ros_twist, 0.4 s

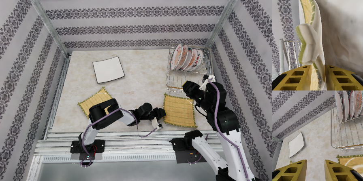R 221 -247 329, 88 23 -42, -8 -81 -59, 23. L 178 -174 38, 15 -91 -38, -10 37 -92, 16. Camera -160 5 952, 49 0 -87, -2 -100 -1

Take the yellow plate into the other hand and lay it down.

right_twist: {linear: {x: 0.106, y: -0.003, z: -0.055}, angular: {x: -0.30, y: 0.15, z: -0.22}}
right_gripper: {position: 0.022}
left_twist: {linear: {x: -0.014, y: 0.056, z: -0.009}, angular: {x: 0.06, y: 0.02, z: -0.01}}
left_gripper: {position: 0.016}
